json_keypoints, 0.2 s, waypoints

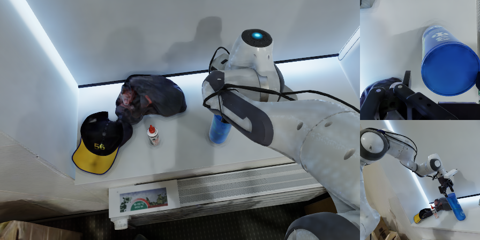R 609 -9 214, 2 5 -100, -100 8 -2, 87. Camera 178 139 985, 45 0 -89, -1 -100 -1
{"arm": {"points": [606.5, -14.8, 333.8, 662.3, -12.8, 214.9, 555.7, -4.6, 213.1]}}

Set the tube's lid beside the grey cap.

{"arm": {"points": [601.5, -13.2, 323.2, 654.5, -18.9, 203.0, 547.6, -6.9, 203.4]}}
